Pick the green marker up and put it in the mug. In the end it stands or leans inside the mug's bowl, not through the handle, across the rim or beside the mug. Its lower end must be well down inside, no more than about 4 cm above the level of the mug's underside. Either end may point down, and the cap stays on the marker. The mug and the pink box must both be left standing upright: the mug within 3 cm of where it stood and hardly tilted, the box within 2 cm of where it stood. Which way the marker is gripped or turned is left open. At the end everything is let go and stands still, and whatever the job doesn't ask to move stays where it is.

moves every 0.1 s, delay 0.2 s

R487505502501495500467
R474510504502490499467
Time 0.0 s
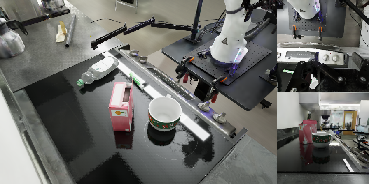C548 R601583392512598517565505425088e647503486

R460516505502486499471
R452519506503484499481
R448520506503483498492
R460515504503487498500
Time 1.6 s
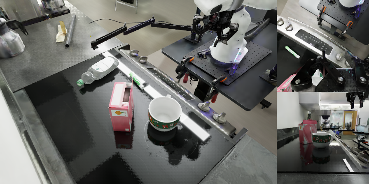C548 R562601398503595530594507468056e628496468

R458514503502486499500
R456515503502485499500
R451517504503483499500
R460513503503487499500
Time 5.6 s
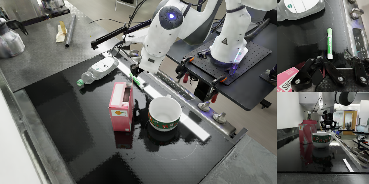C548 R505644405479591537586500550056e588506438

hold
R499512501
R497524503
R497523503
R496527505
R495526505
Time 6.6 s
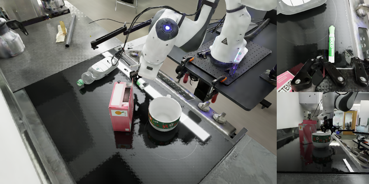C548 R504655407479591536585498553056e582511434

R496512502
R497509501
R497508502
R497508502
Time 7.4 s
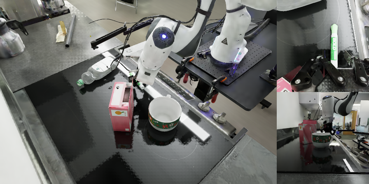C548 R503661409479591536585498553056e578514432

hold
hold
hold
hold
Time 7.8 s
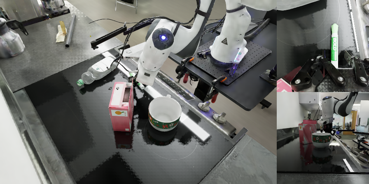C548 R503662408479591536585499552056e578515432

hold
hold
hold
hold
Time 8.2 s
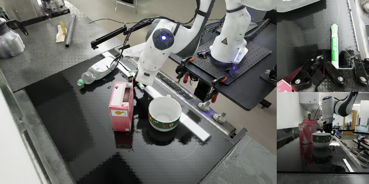C548 R502662409479591537586500550056e578515432

R500500500500499500460
R500499500500499500460
R501499501500499500460
R501499501500499500460
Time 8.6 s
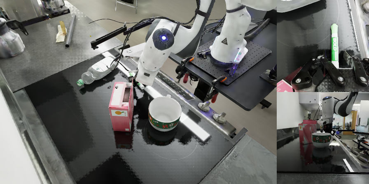C548 R502662408478591536586500551037e578515432

R501500501500500500468
R501500501500500499477
R501500501500500499483
R501500501500500499483
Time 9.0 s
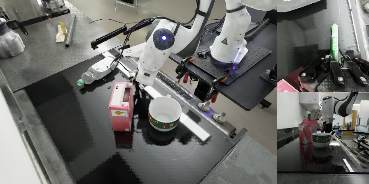C548 R502662408478591536586500551017e578515432

R502488499500500499483
R503476497
R507458486494503498490
R513442477489506496490
R520435467484509494490
R526434463481510492490
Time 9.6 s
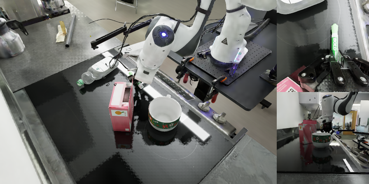C548 R501656405479592532588503548017e581512434

R531440459479511491490
R534447457479511491490
R533458458481510491490
R532465460483508492490
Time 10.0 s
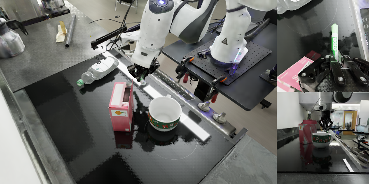C548 R506639391487598513593508535017e589505440

R530472465485507492490
R528475465485507493490
R528476463484507493490
R526477463484506494490
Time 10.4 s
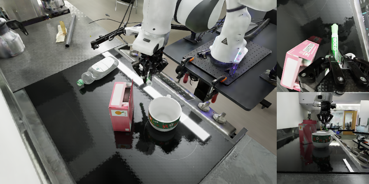C548 R513629377494600495597507522017e595502443

R525479461484506494490
R525480460484506495490
R524482461484506495490
R524485463485505496490
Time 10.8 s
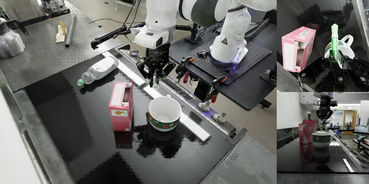C548 R517625366498598482599505514017e597501444

R522488467487505496490
R520490472489504497490
R518492476490502497490
R517493479491501498490
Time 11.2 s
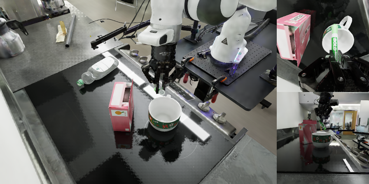C548 R522622356499595469600503506017e598501443

R515494482493501498490
R513495486494500499490
R513495487495500499490
R513496487495499499490
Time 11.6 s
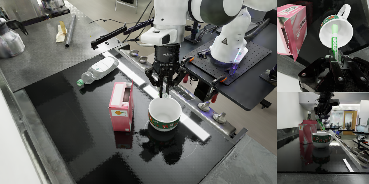C548 R524621351499593463600501502017e598501443

R513497486495499499490
R513497485495499499490
R512498487496499499490
R511499490497499499490
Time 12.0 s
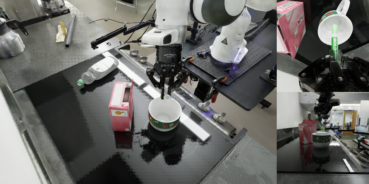C548 R525621349499592460600501500017e599501442

R509499492497498499490
R509499493497498499490
R508499493498498499490
R508499493
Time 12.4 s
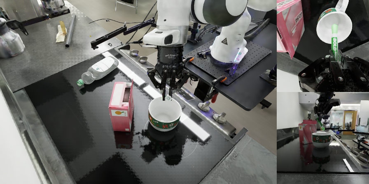C548 R526621348500591459600500500017e599501442

R507499494
R506499495
R503499498
hold
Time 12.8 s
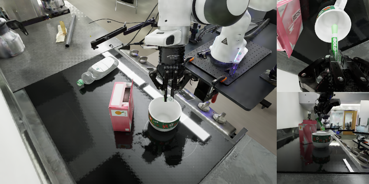C548 R527620347501591458600500501017e599501442

hold
hold
R499512502
R498525502
R498538502
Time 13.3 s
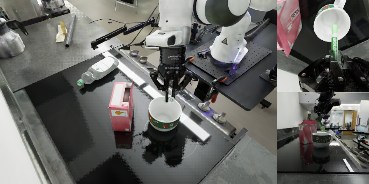C548 R528621347501591458600499501017e598502441

R497544501
R497543499
R497536498
R496525497
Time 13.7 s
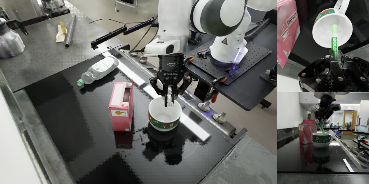C548 R528631348501591458600499501017e595503439

R495518496
R495514496
R495512495
R494512495
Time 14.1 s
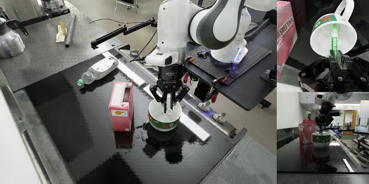C548 R528638349501591459600499502017e591506436

R494511495
R494509495
R493509495
R493509495
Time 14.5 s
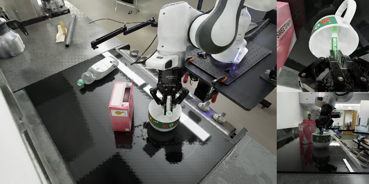C548 R529642349501591459600499502017e589507435

R493507495
R493505495
R494503495
R494501495
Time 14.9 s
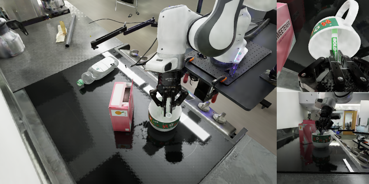C548 R529644349501591459600499502017e588508434

R495501496
R496501497
R498501499
hold
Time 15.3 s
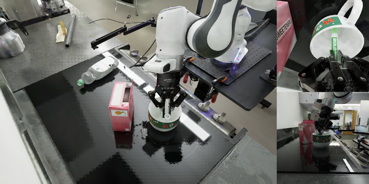C548 R527644347501591458600499501017e587509434

hold
hold
R501499500500500500523
R501499501500500500523
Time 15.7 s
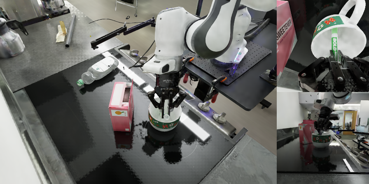C548 R527644347501591458600499501017e586509434

R501498501500500500523
R501497501500500500513
R501488504
R501478506
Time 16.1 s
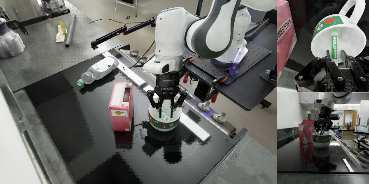C548 R527644347501591458600499501040e586509434

R501458510
R502441515
R505432521
R507430526
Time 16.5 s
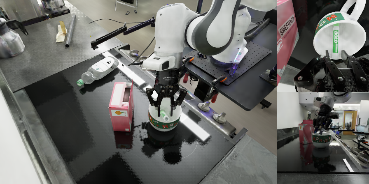C548 R525634346500590456600501502039e591506437

R510451525503501499500
R511472522504501499500
R512491518504501498500
R510501515504501497500
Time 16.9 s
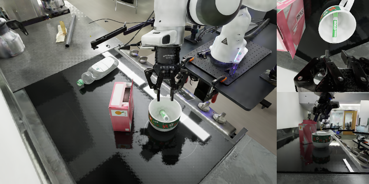C548 R524619349499589454600502502039e598501442

R508503513504501497500
R507501512504501497500
R505499510503501498500
R504497506
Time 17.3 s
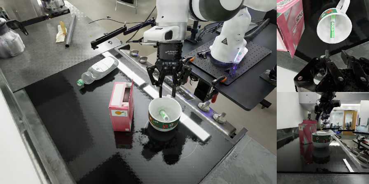C548 R526620351501590456600500502039e600500444

R503496503
R503497501
R502499499
hold
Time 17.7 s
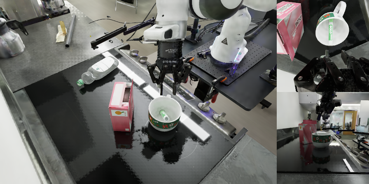C548 R527619353501591458600499502039e601500445

R500501498
R499501499
R498501499
R498501499
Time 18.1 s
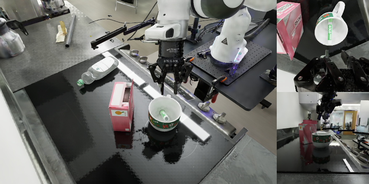C548 R527619353501591458600499502039e602500445

R499501499
R499501499
R499501499
R499501499
R499501499
R499501499
R499501499
R499501499
R499501499
R499501499
R499501499
R499501499
R499501499
R499501499
R499500498
R498500498
R498499498
R498499499
hold
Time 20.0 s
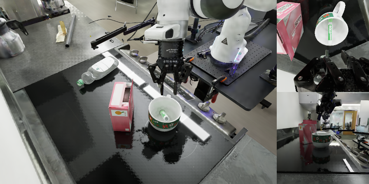C548 R527619353501591458600499502039e602500445

done
